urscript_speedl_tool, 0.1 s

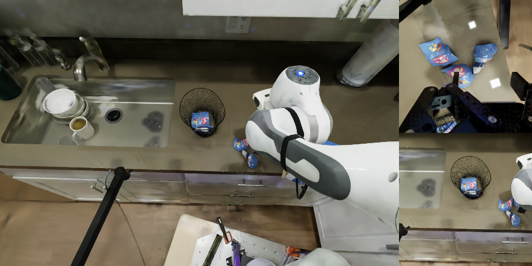R 214 684 324, -1 100 0, -39 0 -92, 76. Camera 813, 0 88 47, 100 0 0

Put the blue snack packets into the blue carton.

speedl(in_tool([0.000, 0.000, 0.000, -0.01, 0.00, 0.03]), a=5)
rq_move(35)
